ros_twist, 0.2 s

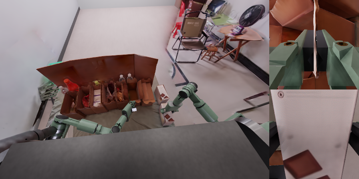R 347 -316 130, 0 0 -100, -1 -100 0, 73. L 454 -29 166, 75 -40 -53, -60 -8 -79, 2. Base. Head -6 57. Camera 109 -4 926, 54 -5 -84, -10 -100 -1

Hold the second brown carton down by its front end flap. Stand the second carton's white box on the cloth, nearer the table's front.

right_twist: {linear: {x: -0.001, y: 0.000, z: 0.052}, angular: {x: 0.00, y: 0.00, z: 0.00}}
right_gripper: {position: 0.075}
left_twist: {linear: {x: 0.000, y: 0.000, z: 0.000}, angular: {x: 0.00, y: 0.00, z: 0.00}}
left_gripper: {position: 0.000}
cmd_vel: {linear: {x: 0.000, y: 0.000}, angular: {z: 0.00}}
head: {pan: 0.00, tilt: 0.00}
